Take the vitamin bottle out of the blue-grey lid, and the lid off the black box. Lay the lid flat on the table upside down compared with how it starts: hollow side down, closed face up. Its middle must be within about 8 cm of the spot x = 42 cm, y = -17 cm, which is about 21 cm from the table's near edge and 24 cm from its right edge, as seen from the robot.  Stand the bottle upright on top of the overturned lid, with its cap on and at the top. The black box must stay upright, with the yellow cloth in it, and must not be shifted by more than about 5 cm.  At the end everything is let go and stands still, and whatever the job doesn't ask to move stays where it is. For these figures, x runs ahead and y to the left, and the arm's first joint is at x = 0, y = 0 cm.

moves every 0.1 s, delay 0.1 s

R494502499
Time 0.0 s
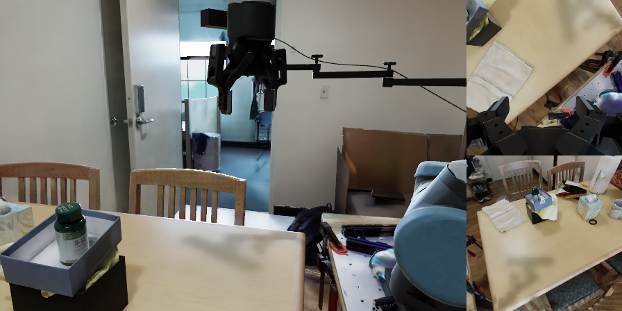C513 R509517384499600503580499560085

R489503499
R473508498501502500500
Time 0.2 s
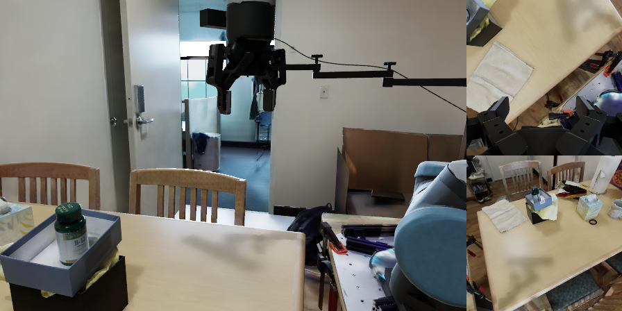C513 R508517384499600503580499560085

R462511497502502501500
R445516494503503501500
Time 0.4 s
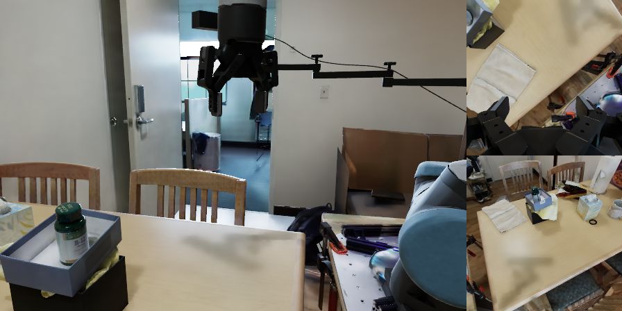C513 R500519383498600504581499558085

R438518493502503501500
R432520493502504501500
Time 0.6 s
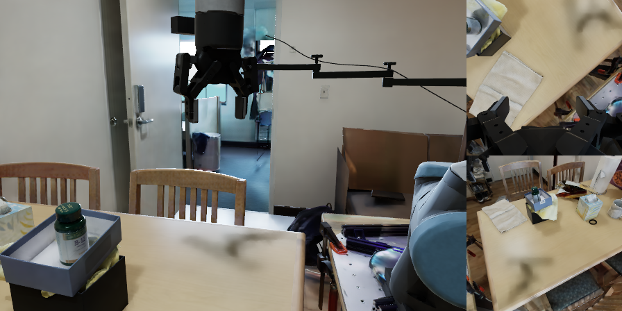C513 R493521383498600505582499558085

R432520494502504501500
R432520494503504501500
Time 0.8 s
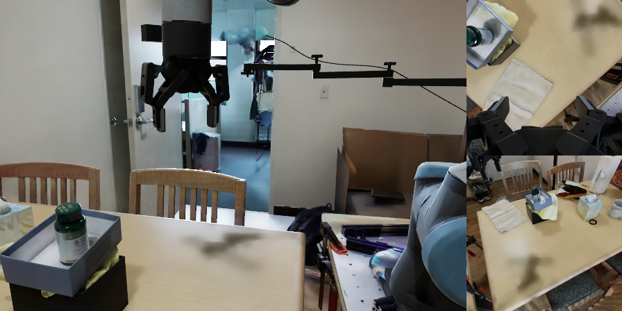C513 R480525382497600507583499556085

R432520493503504501500
R432520493503504501500
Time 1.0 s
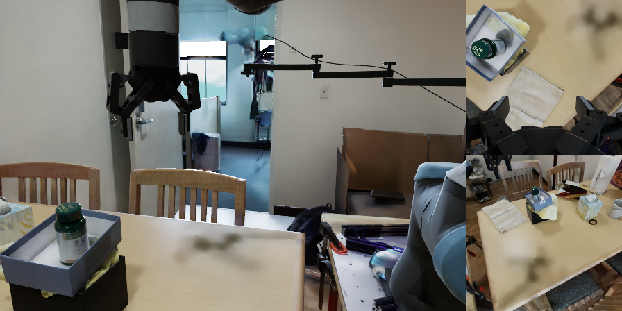C513 R465529380496600509585498553085

R432520493503503501500
R434524494503503500500
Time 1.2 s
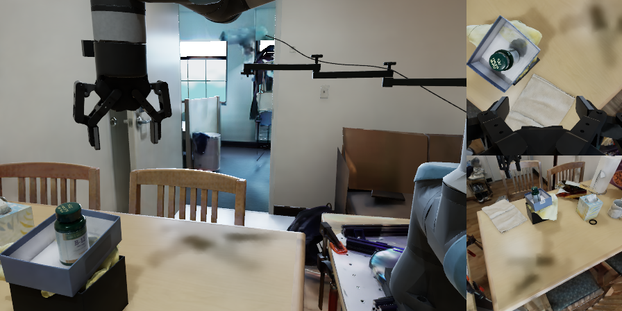C513 R452533379496599511586498551085

R437528495503504501500
R452535498503504501500
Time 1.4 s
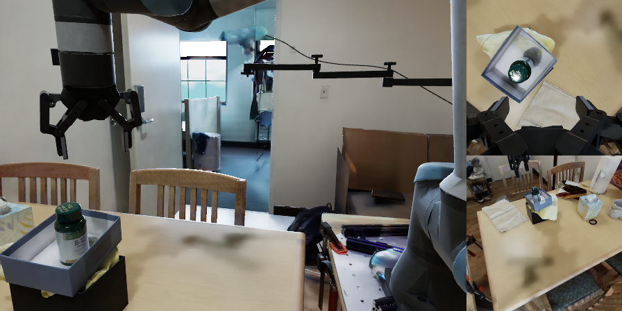C513 R443536379495599513587498550085

R467538501502503501500
R485533502
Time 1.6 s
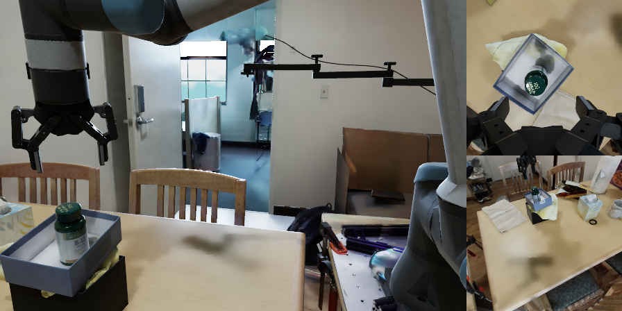C513 R434542378495599515588498547085

R494525502501502500500
R500513500
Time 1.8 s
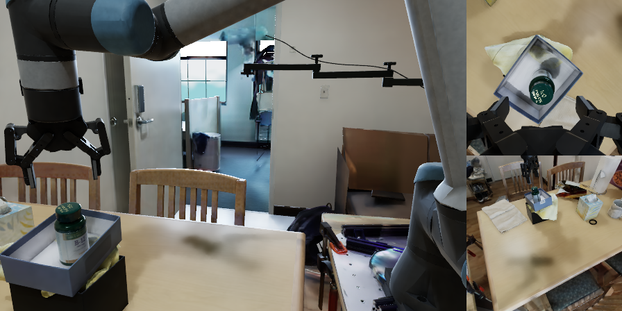C513 R431548379494599515589498546085

R502507500
R502503499
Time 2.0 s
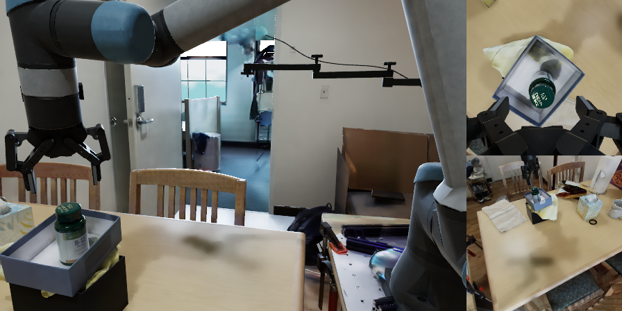C513 R431549379494599516589498545085

R502503499
R502503499
R502503499
R501502499
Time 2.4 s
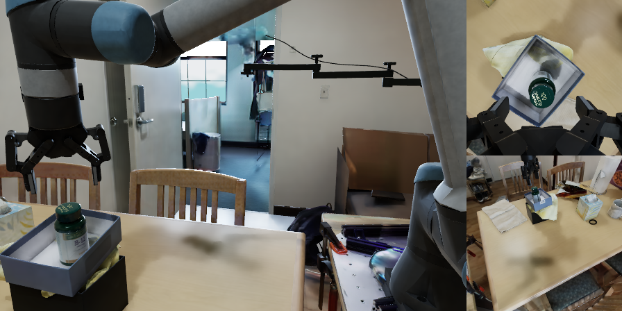C513 R432549379494599516589498545085

hold
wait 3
R500506500500500500485
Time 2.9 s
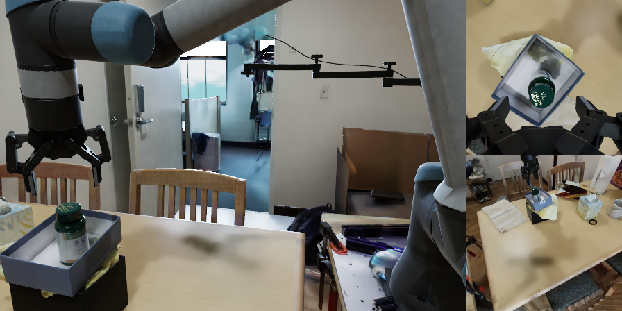C513 R432550379495599516589497545085

R500511499500499500485
R499524500500499500486
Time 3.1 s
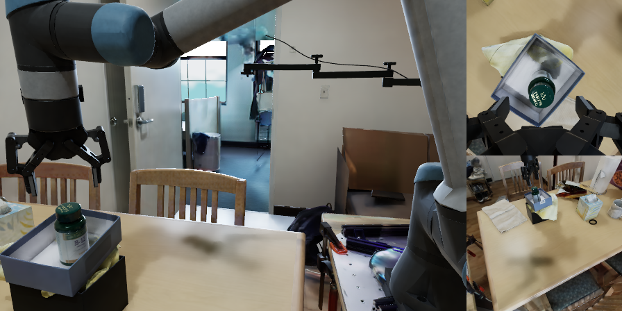C513 R432551379495599516589497545077

R499534501
R498539503
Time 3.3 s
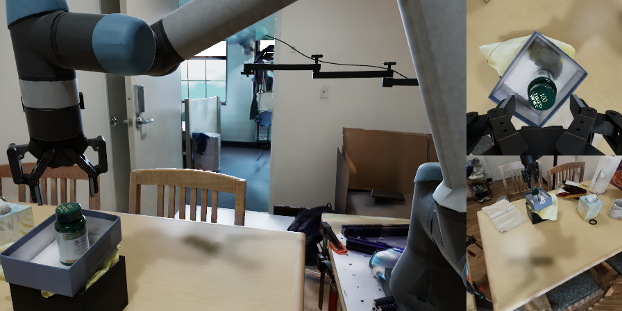C513 R432555379495599516589497546070

R498536505
R498526505
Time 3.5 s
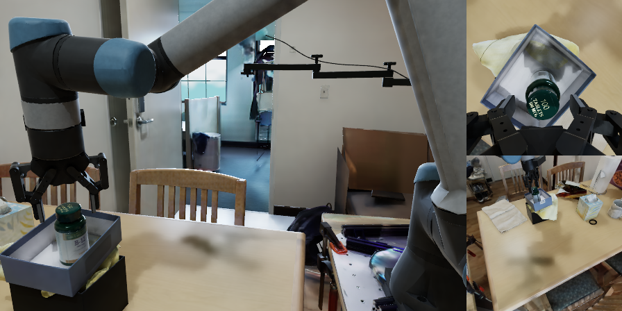C513 R431564379495599516589497546070

R499519505
R500509503
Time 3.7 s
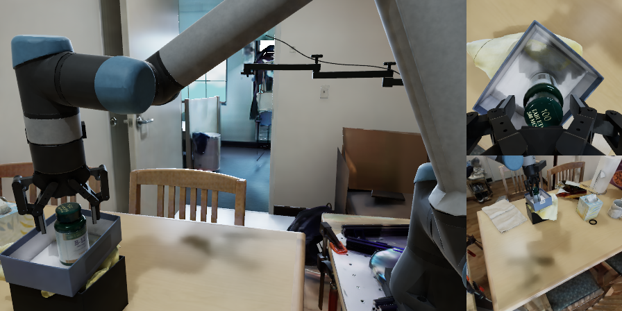C513 R431567380495599516589497546070

R500504503
hold
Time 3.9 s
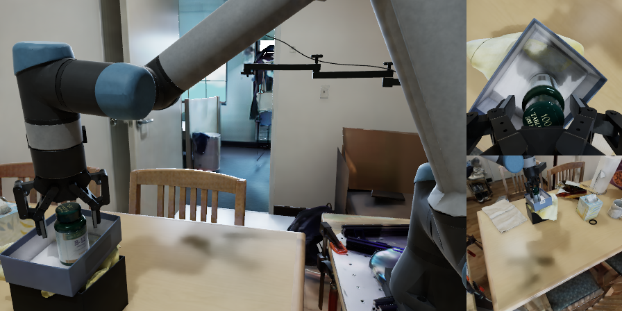C513 R431568380495599516589497546070

hold
hold
R500500501499501500460
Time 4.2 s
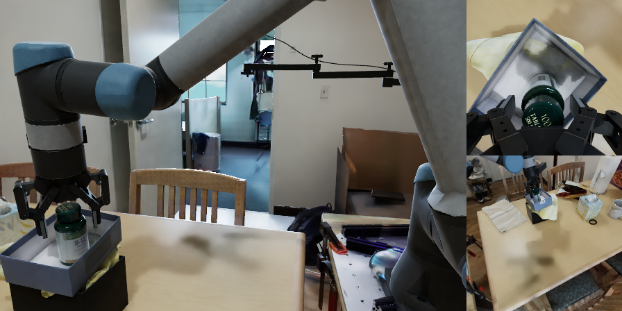C513 R431568380495599516589497546070

R500500501499501500460
R500500500500500500460
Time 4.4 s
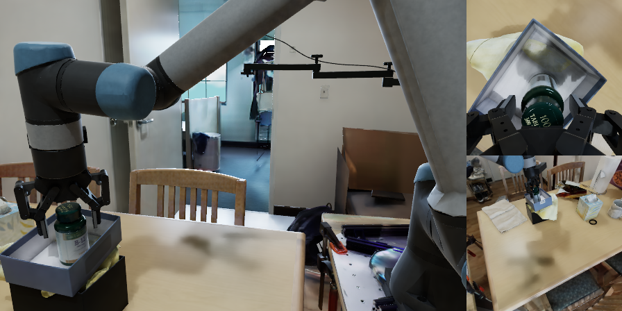C513 R431569380495599515589497546053

R499499501500500500460
R500492499500500500460
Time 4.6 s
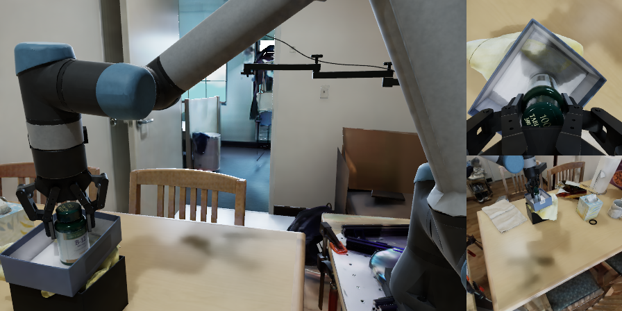C513 R431568381495599516589497546047

R501486497499500499460
R502468494498500499460
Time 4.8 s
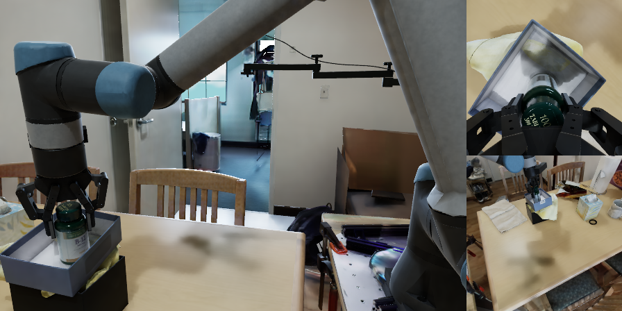C513 R431567380495599515589497546047

R501454492497500499490
R507451494496500500490
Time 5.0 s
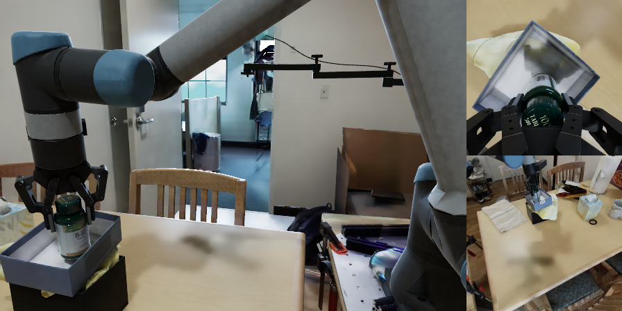C513 R432562379497599514589497546047

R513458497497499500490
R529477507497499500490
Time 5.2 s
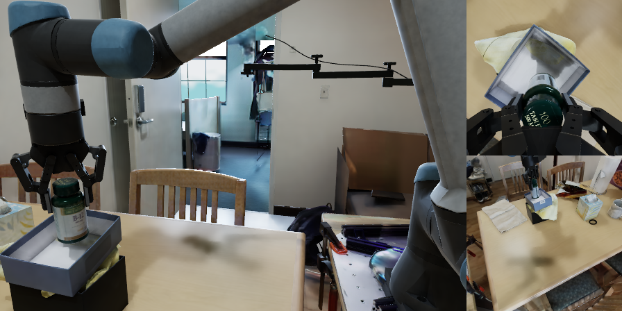C513 R433554378497599511589497546044

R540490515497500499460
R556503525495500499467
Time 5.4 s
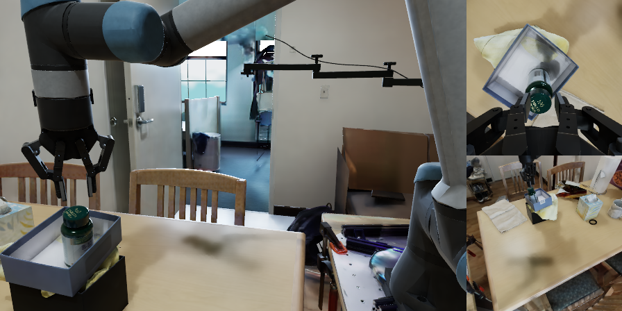C513 R441551381498600509589498546022

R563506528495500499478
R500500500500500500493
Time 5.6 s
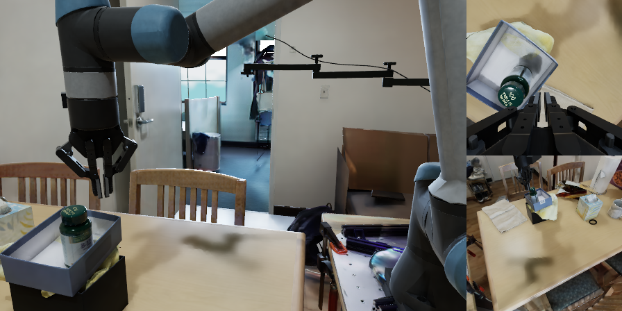C513 R452552386499600505589498547001

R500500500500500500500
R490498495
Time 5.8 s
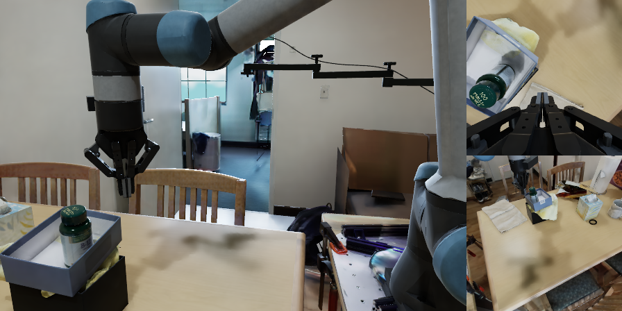C513 R446552384499600507589498546001

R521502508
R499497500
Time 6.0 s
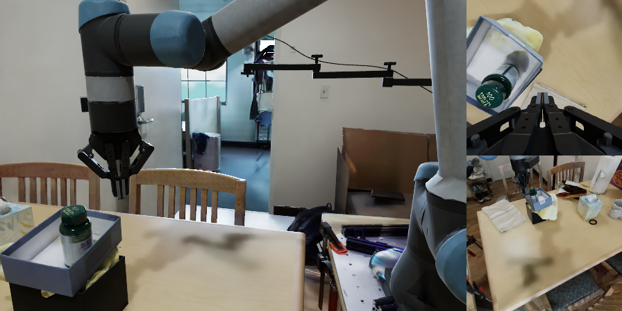C513 R452553386499600505589498546001

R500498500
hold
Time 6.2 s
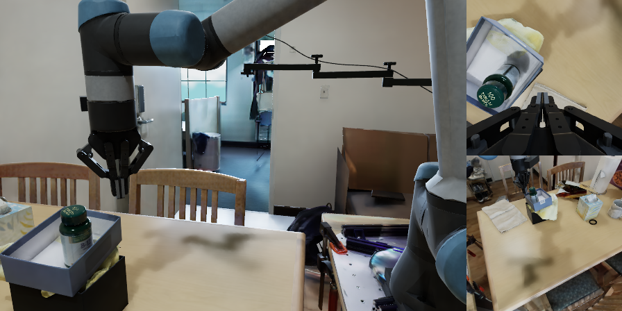C513 R452553386499600505589498546001

R497495497501496500540
R493492495502493500540
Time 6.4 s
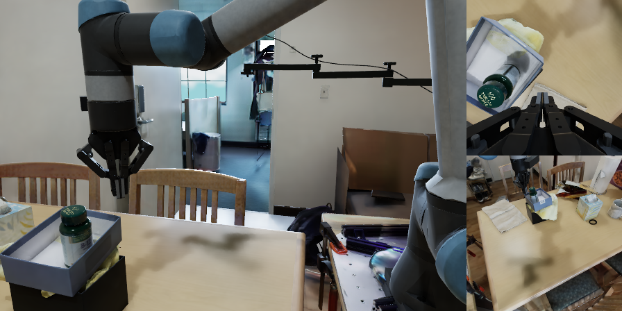C513 R452552386499600505588498547002

R481488489504482500540
R472486484506474500540
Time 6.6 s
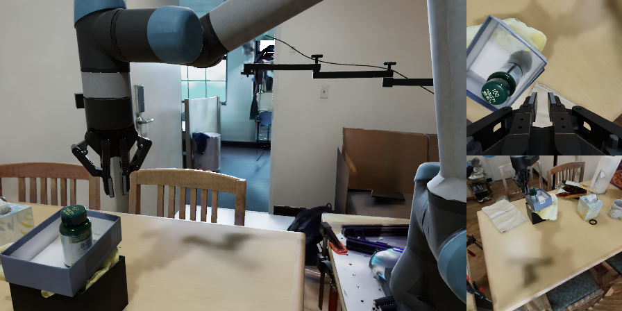C513 R449550384499600507584497554028

R464491479507468499540
R464497478508468499540
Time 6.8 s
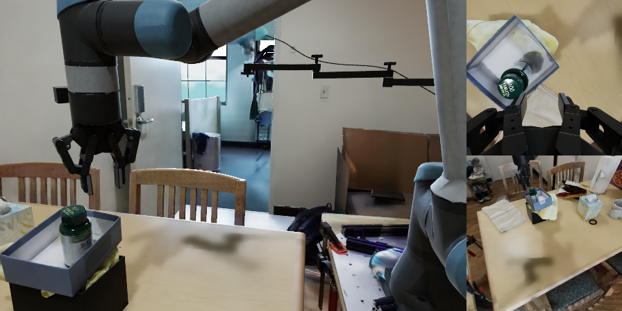C513 R443548381497599511572494569055

R472502483506476499530
R481502488504484500517
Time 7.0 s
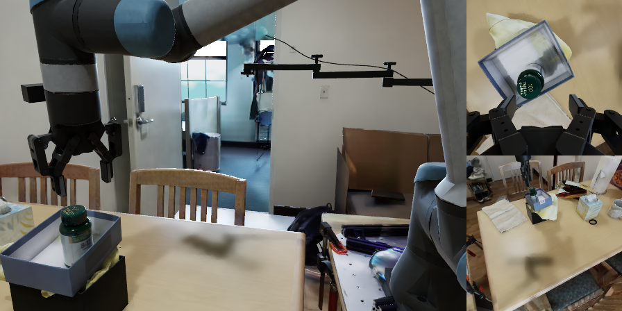C513 R437548377495599515558491581081

R491502495501493500500
R495501497501497500500
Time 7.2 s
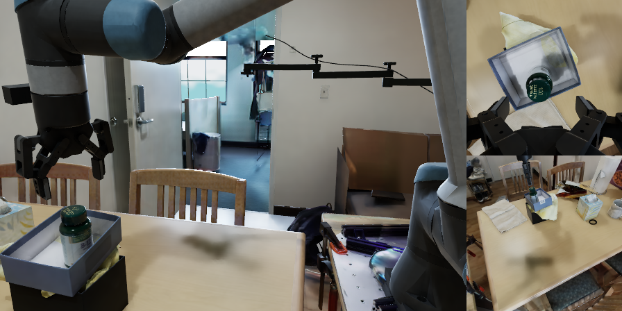C513 R435548376494599516554490584084

hold
hold
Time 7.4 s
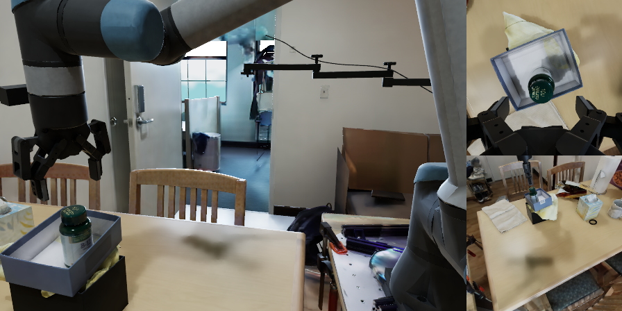C513 R435548376494599516553489584084

hold
hold
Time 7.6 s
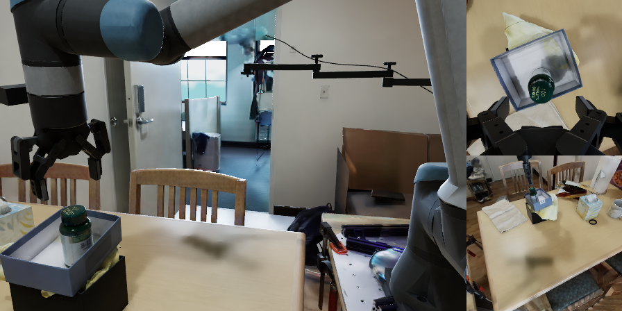C513 R435548376494599516553489584084

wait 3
R500506500499499500485
R499512500499499500485
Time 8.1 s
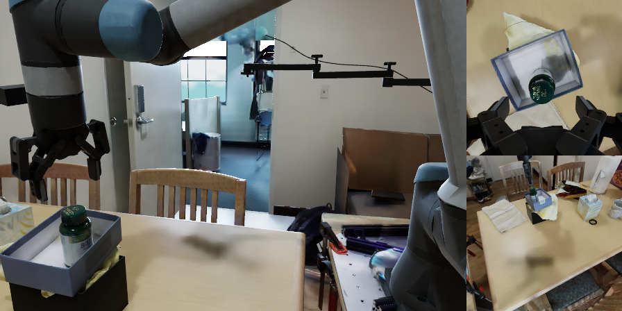C513 R435549376494599516553489584084

R498527502499499500486
R498538504
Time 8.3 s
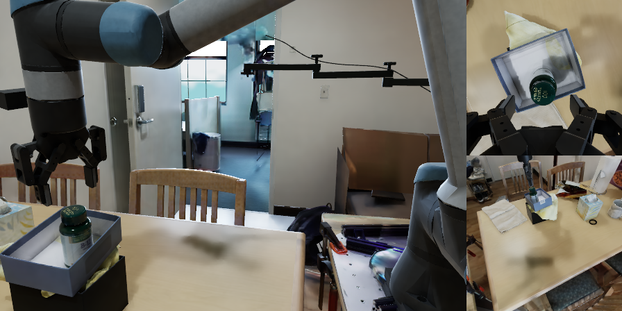C513 R434551376494599515552490585070

R499543506
R499540506
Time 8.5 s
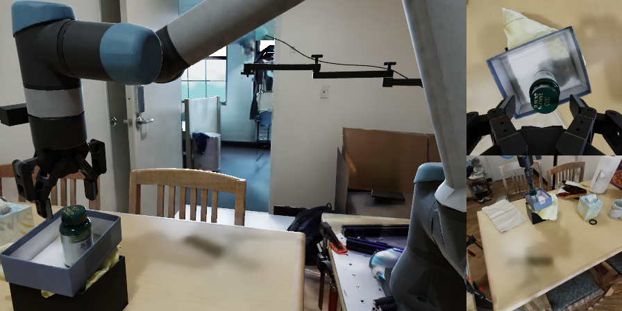C513 R434558377494599515552490585069

R500530506
R501523504
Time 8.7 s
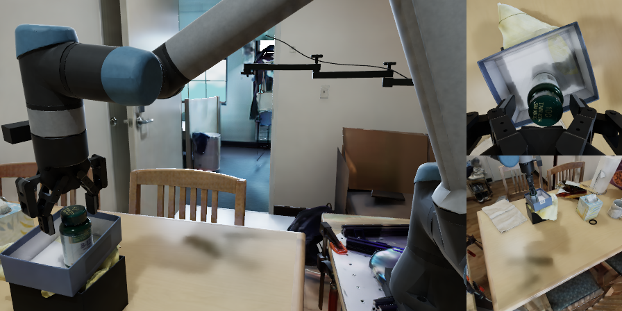C513 R433564377494599515552490585069

R502511503
R502506502
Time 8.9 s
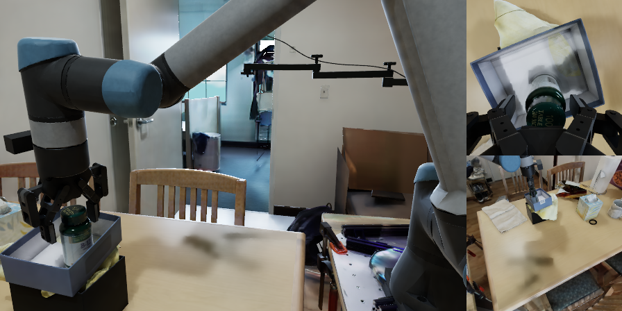C513 R433568378494599515552490585069

R502502501
R502502501
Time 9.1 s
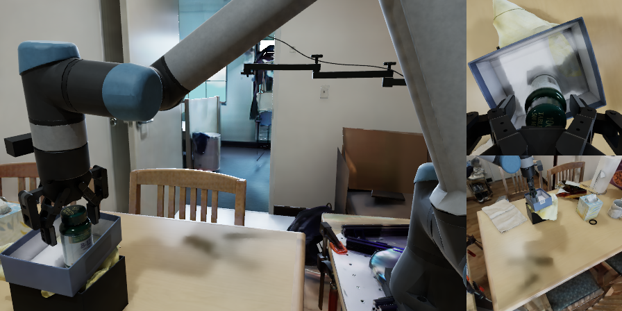C513 R433568378494599515552490585069

R502502501
hold
hold
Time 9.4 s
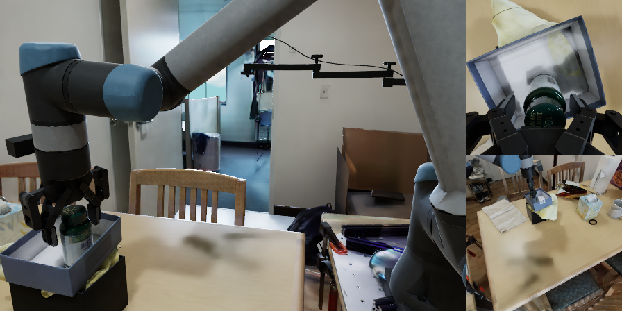C513 R434569378494599515552490585069

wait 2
R500500500500499499460
R500500500500499499460
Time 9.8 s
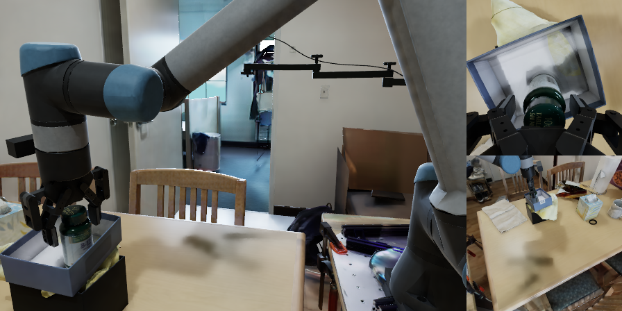C513 R434569378494599515552490585068

R500499500500500500460
R499499500500500500460
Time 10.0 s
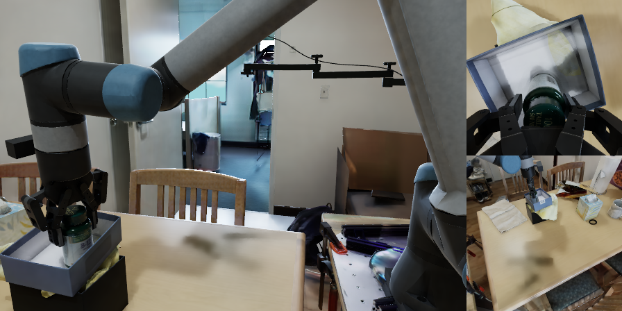C513 R434569378495599515552490585047

R499499500500500500460
R499499500500500500460
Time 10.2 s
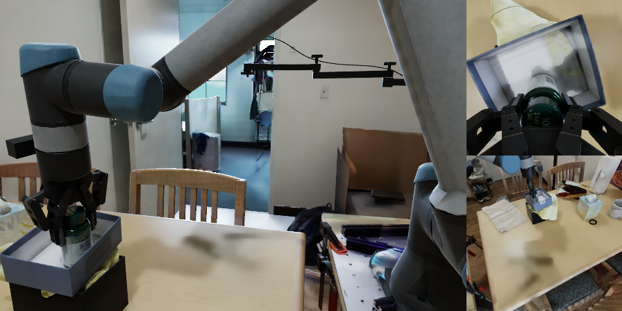C513 R434569378495599515552490585047

R500493499500502500460
R501487498499503500490
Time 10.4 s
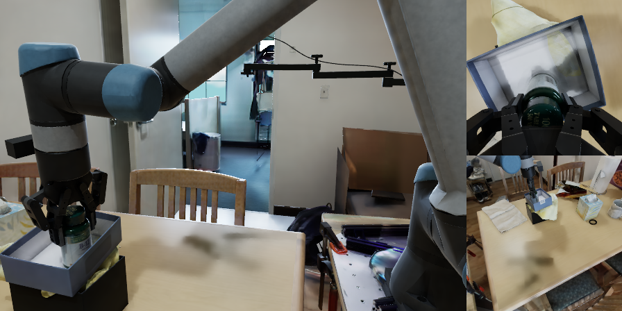C513 R434569378495599515552490585047

R502469495498506500490
R502456492497509500490
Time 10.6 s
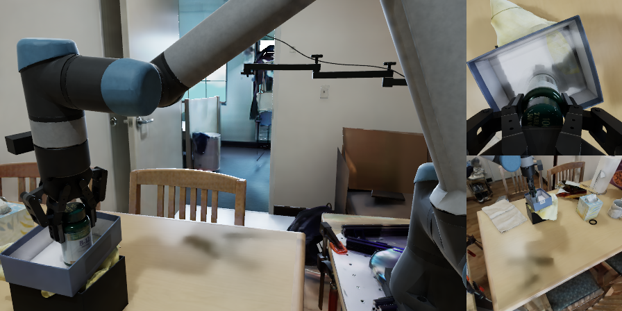C513 R434565378496599514555490583047

R503446492497512500490
R504448493497512500490
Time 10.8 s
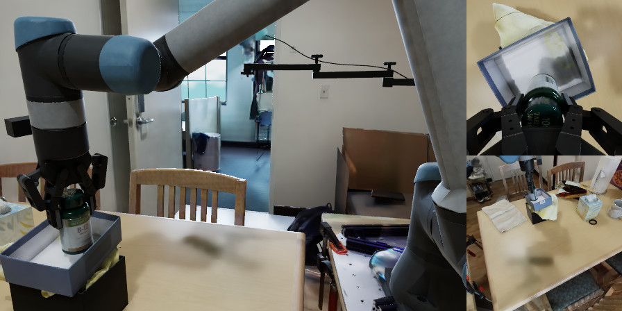C513 R435558377497599513559491580047

R514462500497511501490
R523475507497511501490
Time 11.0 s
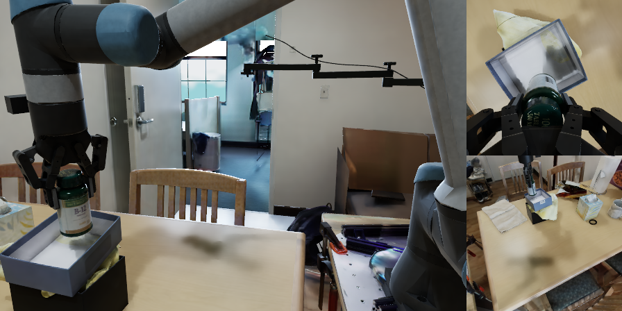C513 R436550376498599511565493576047

R540493519496512500490
R549501526496514500490
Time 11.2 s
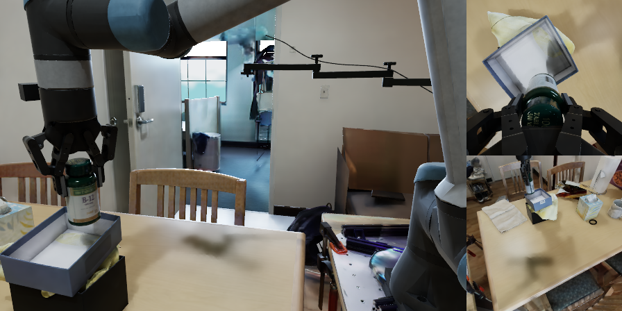C513 R442546378499600509571495570047

R559509532495515500490
R561510534495516500490
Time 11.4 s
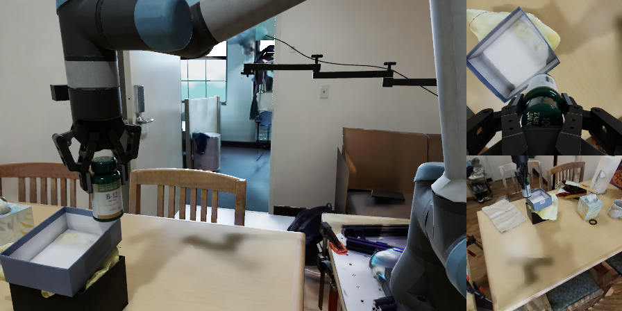C513 R453548384500600506578497563047

R558519532495515500490
R552528529496513500490
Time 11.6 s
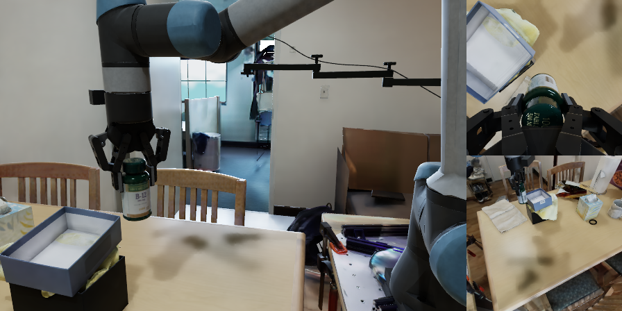C513 R461550389500600503582498557047

R537545520498509500490
R526556514499506500490
